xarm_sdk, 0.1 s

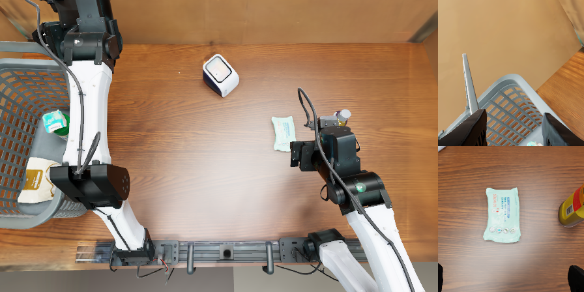R 267 -218 202, 63 0 -78, 0 -100 0, 92. L 473 416 389, 30 92 -26, 70 -39 -60, 40. Camera 29 34 896, 33 -1 -95, -2 -100 0
right.set_servo_cartesian([266.7, -217.8, 201.5, -179.9, -39.1, -0.1])
right.set_gripper_position(797)
left.set_servo_cartesian([473.3, 415.7, 388.5, -113.2, -49.2, 0.1])
left.set_gripper_position(344)

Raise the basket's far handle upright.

right.set_servo_cartesian([266.6, -217.8, 201.5, -180.0, -39.0, -0.1])
right.set_gripper_position(807)
left.set_servo_cartesian([437.9, 418.9, 389.1, -113.3, -50.7, 0.3])
left.set_gripper_position(343)
